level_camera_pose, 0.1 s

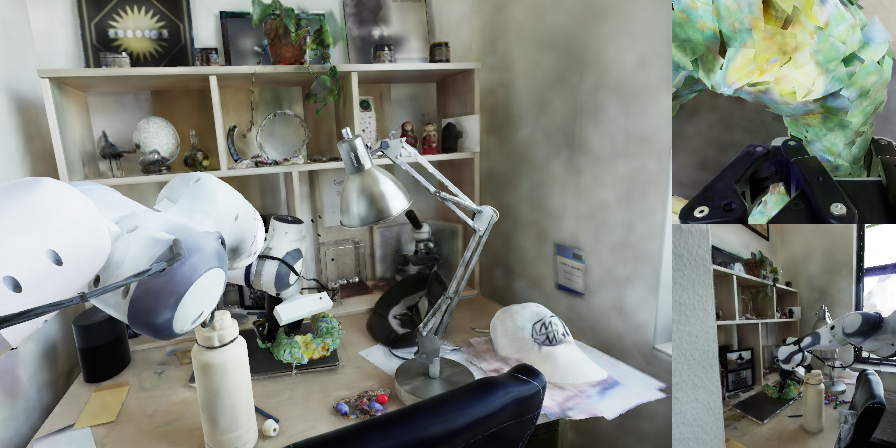R -175 475 894, -17 97 20, -80 -2 -61, 40. Camera 523, -1 19 98, 100 6 0
R456619474483597520420498439040

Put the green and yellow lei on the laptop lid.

R457622475485597521420500440000
